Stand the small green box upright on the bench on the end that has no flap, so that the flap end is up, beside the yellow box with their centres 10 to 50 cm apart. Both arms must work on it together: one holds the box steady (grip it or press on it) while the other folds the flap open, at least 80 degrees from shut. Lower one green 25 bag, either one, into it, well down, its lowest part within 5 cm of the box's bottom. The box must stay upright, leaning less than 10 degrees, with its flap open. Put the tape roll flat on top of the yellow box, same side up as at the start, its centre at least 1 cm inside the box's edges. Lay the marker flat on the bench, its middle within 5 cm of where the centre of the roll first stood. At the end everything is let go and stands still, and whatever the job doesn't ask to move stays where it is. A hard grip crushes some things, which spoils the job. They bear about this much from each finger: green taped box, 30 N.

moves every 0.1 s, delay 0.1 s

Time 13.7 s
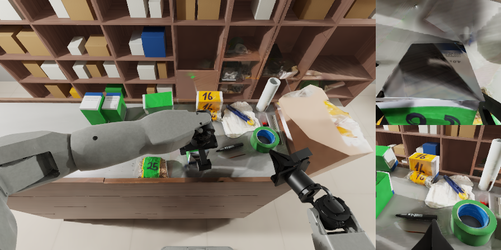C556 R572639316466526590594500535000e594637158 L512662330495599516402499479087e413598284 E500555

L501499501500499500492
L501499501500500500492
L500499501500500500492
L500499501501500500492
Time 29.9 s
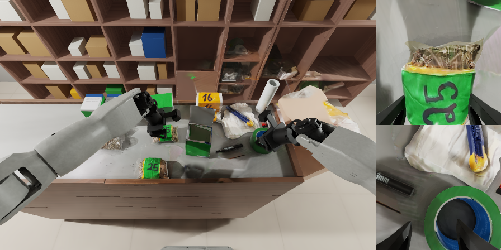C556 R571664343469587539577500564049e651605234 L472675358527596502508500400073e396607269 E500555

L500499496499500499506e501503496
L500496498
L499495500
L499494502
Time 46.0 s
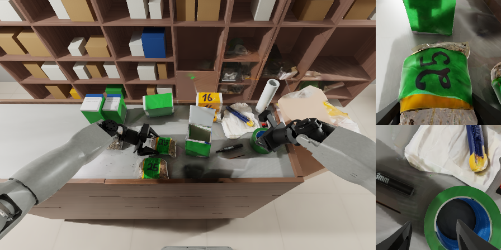C556 R571664343468587539577500564049e651605234 L469679343587549492491500400067e387611253 E500555

hold
L499487499502502502490
L500475500504504503490
L500460500507507505490
L504447505510509505490
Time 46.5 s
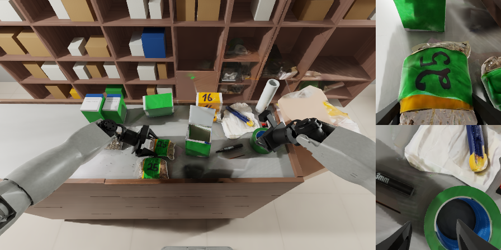C556 R571664343468587539577500564049e651605234 L467679341584553490488501401067e385610252 E500555

L511435508515513506490
L515433509518516508490
L518436506520518510490
L520439503520519511490e497482515
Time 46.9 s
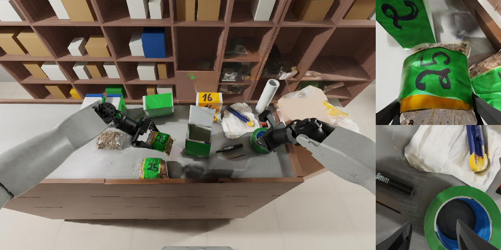C556 R571664343468587539577500564049e651605234 L467663340574566485469513406067e380601254 E500555

L520440502520520511490e500484516
L521440501519520510490
L523441502520520510490
L525442503521520510490
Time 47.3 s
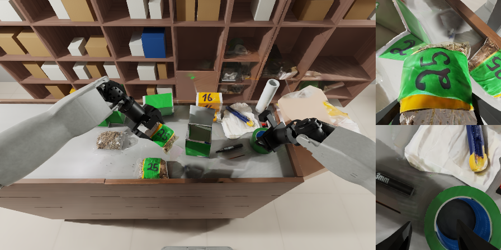C556 R571664343468587539577500564049e651605234 L472643339552584485437526427067e379594260 E500555

L530453503521520510490
L535463502520521510490
L540474501519521511490
L544478501519521511490
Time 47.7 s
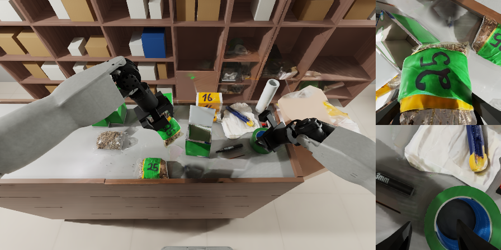C556 R571664343468587539577500564049e651605234 L479631340532595496415527455067e382590269 E500555

L545479502520521510490
L545478502520521510490
L543479502520520510490
L543480502519520510490
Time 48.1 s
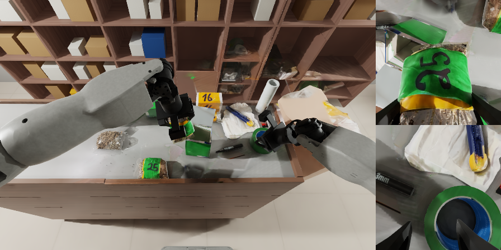C556 R571664343468587539577500564049e651605234 L493629340516598513402517487067e392591279 E500555

L539483504517519509490e523485528
L535486505516517508490e521482526
L527485509514512506490
L521484511512508504490
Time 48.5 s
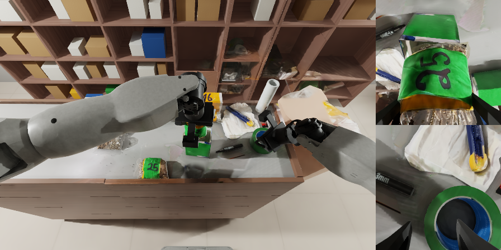C556 R571664343468587539577500564049e651605234 L504629339508596527401505512067e399589286 E500555

L514488506506505501490
L508491503503502500490e503491506
L504491504e500490505
L503488505
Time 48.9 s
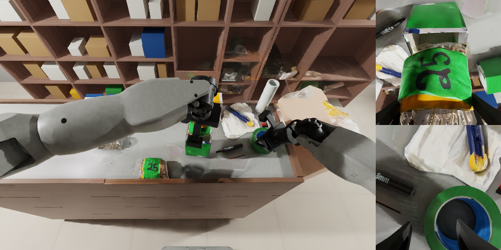C556 R571664343468587539577500564049e651605234 L509628340506594534402498521067e403587290 E500555

L503487506502500498490
L504489504
L503492503
L501495502
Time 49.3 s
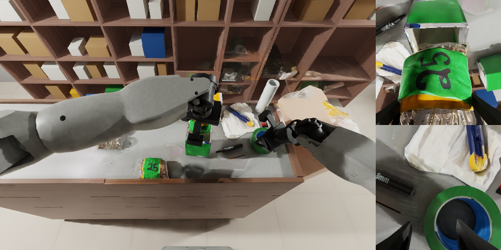C556 R571664343468587539577500564049e651605234 L509626342506593536402499521067e403586290 E500555

L501496501
L501497500
L501497500
L500498500
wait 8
L500504506500497500490
L500509511500495500490
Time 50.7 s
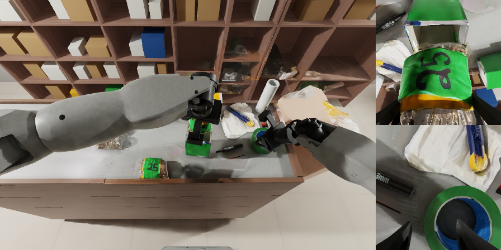C556 R571664343468587539577500564049e651605234 L509625342507593536402499520067e403586291 E500555

L500522510500496500490
L500533504498498501490
L499542499495499502490e504508498
L501541497493500501490e505507499
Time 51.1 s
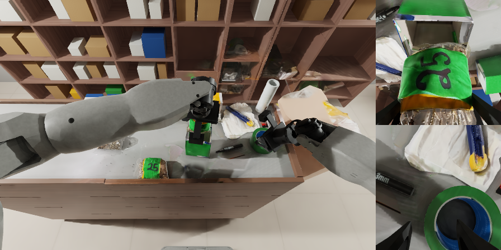C556 R571664343468587539577500564049e651605234 L509631346505593537401499516066e404588290 E500555

L501524500495500500490
L500517502
L501518500498500501490
L501522499497501501490
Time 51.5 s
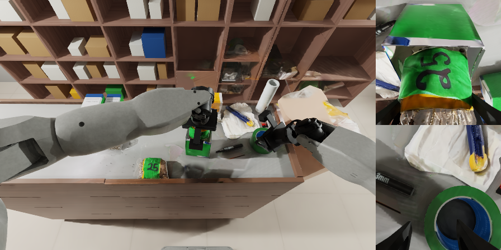C556 R571664343468587539577500564049e651605234 L509644346505595531401500515066e405591290 E500555

L501515497497501501490
L500511498
L500509500
L500511500
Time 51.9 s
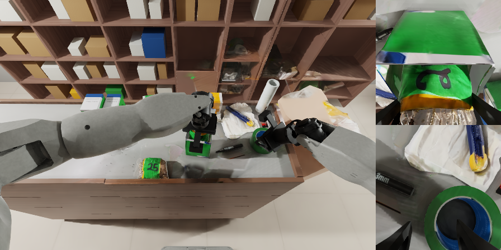C556 R571664343468587539577500564049e651605234 L509649345504596529401500515066e406593289 E500555

L500512498
L501511497
L501510498
L501509498
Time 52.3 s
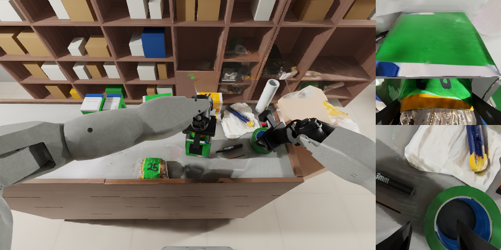C556 R571664343468587539577500564049e651605234 L509652345504596529401499516066e406594288 E500555

L500508498
L500505498499500500514
L501503499500500500506
L500502499500500501505
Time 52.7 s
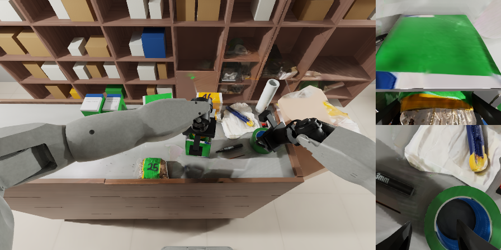C556 R571664343468587539577500564049e651605234 L509654345504596529401500516067e407595288 E500555

L500503497
L500507493
L500508493
L500505496
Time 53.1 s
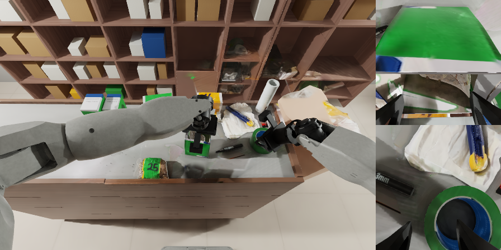C556 R571664343468587539577500564049e651605234 L509652347504595531401499516072e407594289 E500555

L500503497
L500503497
L500502498
hold
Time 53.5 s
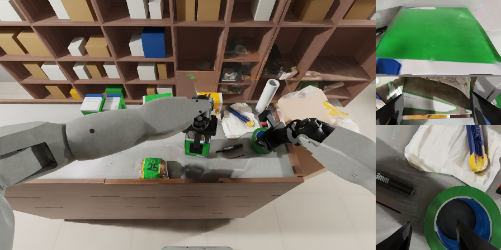C556 R571664343468587539577500564049e651605234 L509653347504595531401499516072e407594289 E500555

hold
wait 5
R498505502 L500499499499500499494
R494511504 L500499499499500499494
R494518502 L499490499500500500488
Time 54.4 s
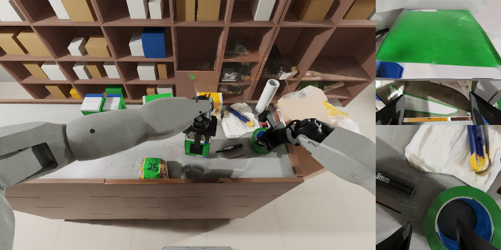C556 R570665343468587539577500564049e651605235 L510653346504595530401500516067e407595289 E500555

R496520501e499497507 L498480499501500501490
R500514501e504490507 L493469498501500501494
R504506504 L490463498
R507496508 L476465500
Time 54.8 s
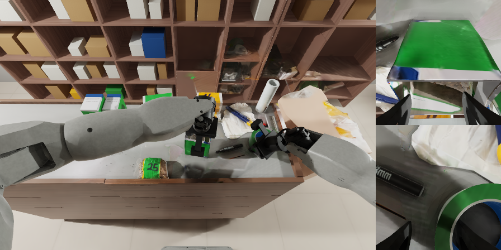C556 R566674340467587536576502565049e649606236 L510651342504596527401500517055e407594289 E500555

R505497505 L466474498
R503498502e505488506 L467484497
R502498502501501500494e507486507 L465488495
R505495505501501499494 L466489494
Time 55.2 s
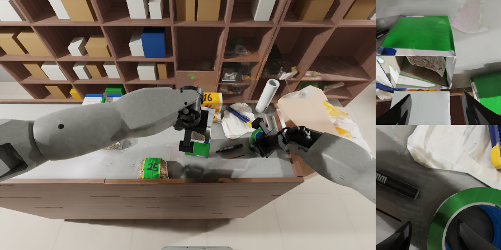C556 R567674341467587537576502565049e650604237 L500640341505596529401500516055e397588285 E500555

R505492508502501499488 L468489493
R502499500500501500488 L470491498
R500501498500500500488e505487506 L481492500
R500502498500500500488e506486508 L486492500
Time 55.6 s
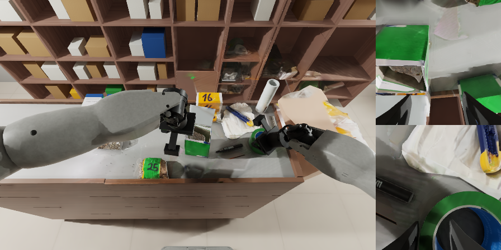C556 R568672343468586539577500564032e651602239 L490638338504596529401499516055e389585280 E500555

R502496502500500500488 L488493499
R503493505501501500488 L487492499
R501497502500500500488 L485493501
R499498500500500500494 L488493501
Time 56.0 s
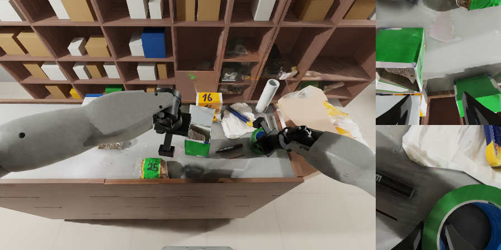C556 R569674342468587538577501564023e653600240 L487637336504596529401499516055e386583277 E500555

R499498501501500500494e504488507 L490493500
R499497501501500500494e504487508 L490493500
R501494503501500500504 L489493501
R501497502 L491494502
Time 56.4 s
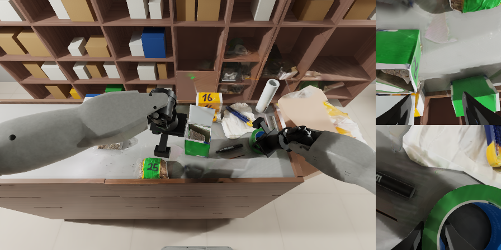C556 R569673343468587538577500564023e653597242 L484636336504596529401499516055e383582275 E500555

R499502497 L494495503
R499502496 L497495502
L497495502
R500498501 L497495503
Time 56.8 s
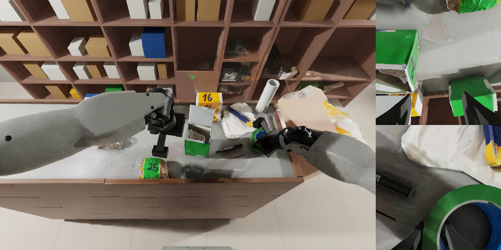C556 R569674342468587538577500564023e653597242 L483636336504596529401499516055e382582274 E500555

R500497502 L497495503
R499498501 L497496502
L498497501
L499498501
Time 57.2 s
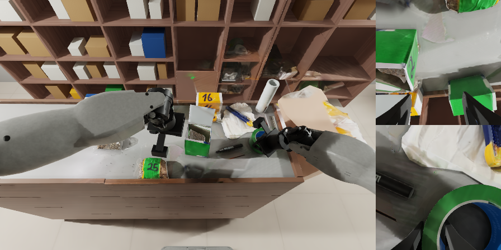C556 R569674342468587538577500564023e654597242 L483636336504596529401499516055e382582274 E500555

L500498501
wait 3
R500484501
R499470501
R499451503
R501441506
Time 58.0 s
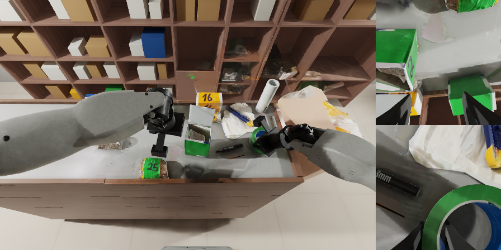C556 R568668341468587537577502564023e655595242 L483636336504596529401499516055e382582274 E500555

R501438505501501499500
R500440504e510473508
R490448508500501500500e503479516
R485449515501502500500e499477526
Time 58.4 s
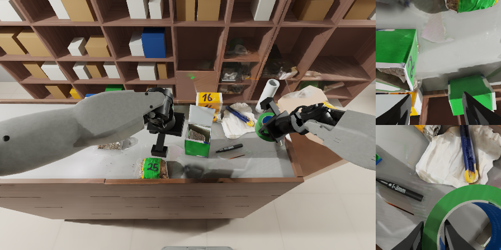C556 R567647344469587538578501562023e657588244 L483636336504596529401499516055e382582274 E500555

R474454526501504500500
R462457535502505500500e481482551
R453458540501505500500e473481561
R447456546501506500500e466482567
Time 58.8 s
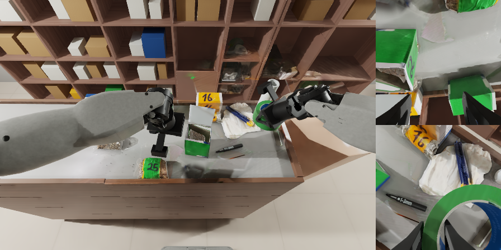C556 R561635350470587540581501558023e655583254 L483636336504596529401499516055e382582274 E500555

R444456551501507499500e459484571
R439455555502507500500e452485572
R437468554502506500500e448488569
R438483550502505500500e447492562
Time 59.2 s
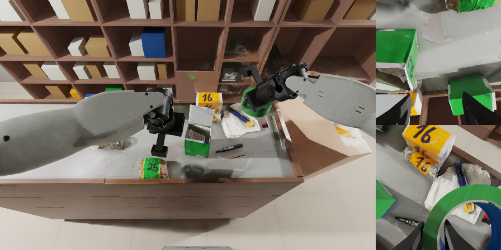C556 R548627362474587541585501552023e646580270 L483636336504596529401499516055e382582274 E500555

R443504544501505500500e448497552
R449520539500504500500e450501543
R453528535500503500500e451503537
R456529533500503500500e453504532
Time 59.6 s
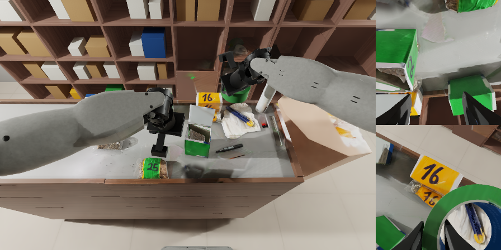C556 R531629378477587544589501546023e630579287 L482636336504596529401499516055e382582274 E500555

R460525530500503500500
R463520528500503500500
R471518522
R477522515e473496514
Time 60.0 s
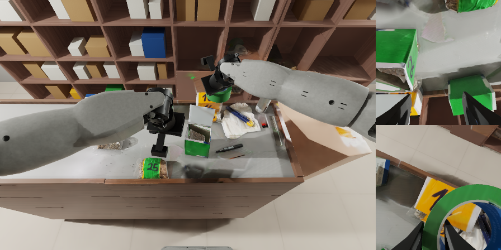C556 R518640390480587545591500541023e614582297 L482636336504596529401499516055e382582274 E500555

R485521506e484493510
R495514505
R498503506
R500501505
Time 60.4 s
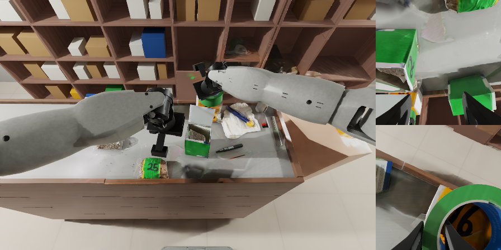C556 R513649391480587544591500542023e607582300 L482636336504596529401499516055e382582274 E500555

hold
hold
hold
hold
hold
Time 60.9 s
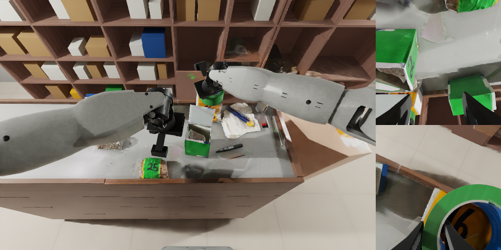C556 R513650392480587545591500541023e607583300 L482636336504596529401499516055e382582274 E500555

hold
hold
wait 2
R500498500500500500522
R499498500500500500521
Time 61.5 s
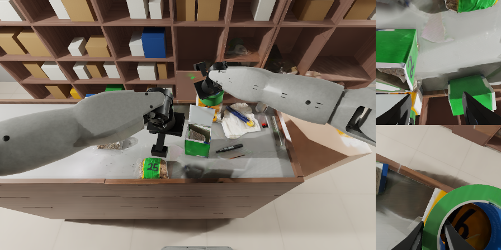C556 R513650392480587545591500541026e607583300 L482636336504596529401499516055e382582274 E500555

R500499500500500500515
hold
hold
hold
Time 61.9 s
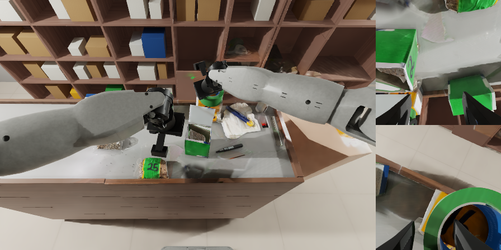C556 R513649393480587545591500542043e607582300 L482636336504596529401499516055e382582274 E500555

hold
R501489498
R501478498
R506468494500497501500
R513462492501494501500
R530469483501486500500e542468489
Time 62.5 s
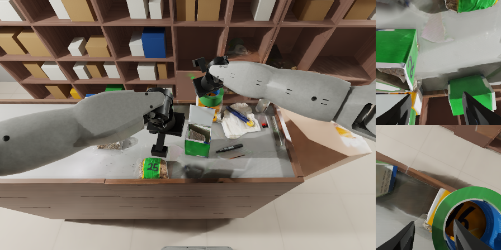C556 R512642390477587544590501544043e610579300 L482636336504596529401499516055e382582274 E500555

R542478475501479499500e552465482
R553483469501475498500
R558484468501474498500
R556490463500472498500
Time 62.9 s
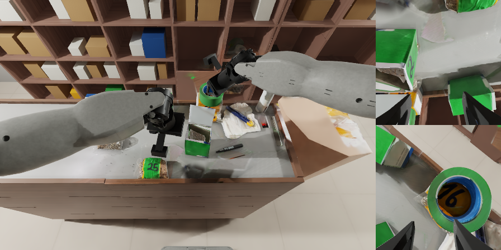C556 R524633381464586537572501569043e626569294 L482636336504596529401499516055e382582274 E500555

R553491460500470499500e548478464
R543496458501468500500e540488465
R536506453501466500500e533495468
R529520447499464499500e525501473
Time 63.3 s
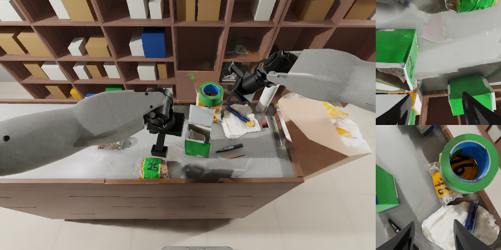C556 R539632367453586522542499591043e641562283 L483636336504596529401499516055e382582274 E500555

R523529446499465498500
R517532451499468499500
R512528456499471500500e508517486
R504527470500478501500e501527489
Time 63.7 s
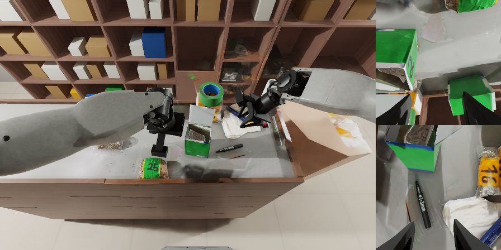C556 R547644347450587497496501600043e647563276 L483636336504596529401499516055e382582274 E500555

R499533476501481501500e497532492
R498551477498487500500
R496560481496493499500
R492549489498496500500e486538498
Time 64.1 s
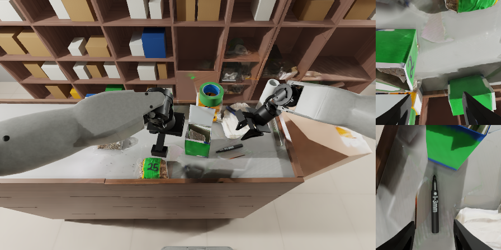C556 R547652341451587489475498597043e647571274 L483636336504596529401499516055e382582274 E500555

R489536496500497500500e486538495
R492526499e490533493
R498528495e492526494
R500520490
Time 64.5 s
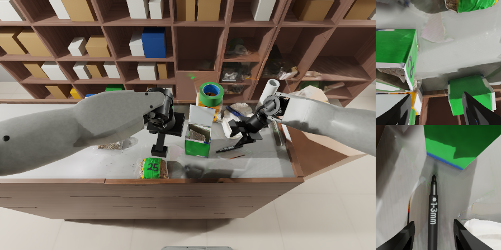C556 R544667341451587488471498596043e642583274 L483636336504596529401499516055e382582274 E500555

R500509491
hold
R499495504
R499496503
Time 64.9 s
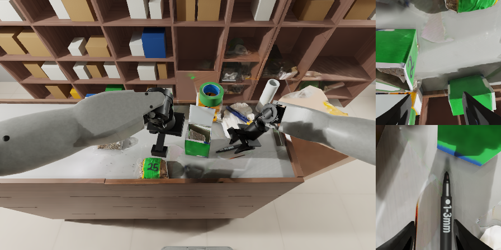C556 R545672337452586485471501596043e641587273 L483636336504596529401499516055e382582274 E500555

R499498500
hold
hold
R495503502500500500495
R490506505500501500495
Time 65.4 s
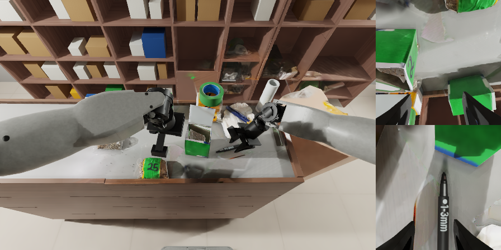C556 R545672338452586485471501596042e641587273 L483636336504596529401499516055e382582274 E500555

R489509504500501500494
R491510502
R495510501e493512498
R498508501e495511496
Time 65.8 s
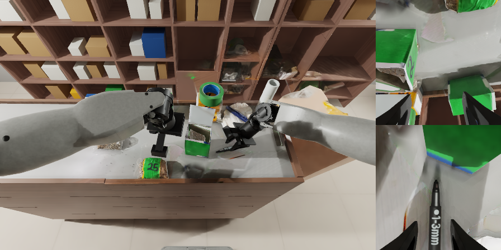C556 R541674339452586485471500596036e638588275 L483636336504596529401499516055e382582274 E500555

R499508498
R501510495
R501508499
R501509499
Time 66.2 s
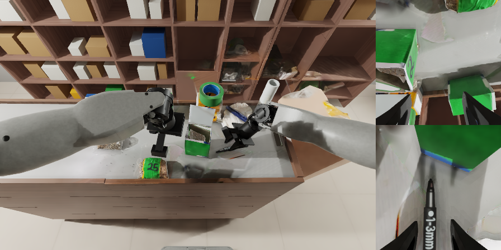C556 R540676341451586487472499596036e637591274 L483636336504596529401499516055e382582274 E500555

R500507498
R500504497499500500495
R500501498500500500495
R501500499500500500490
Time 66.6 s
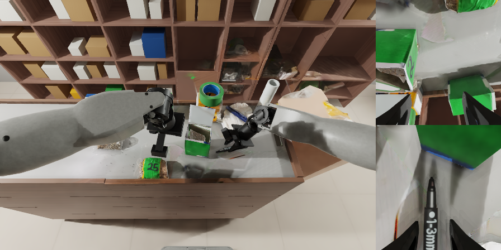C556 R540679340452586486472500596033e636592274 L483636336504596529401499516055e382582274 E500555

R501500499500500500490
R501501499500500500490
R500500499500500500490
R500500499500500500490
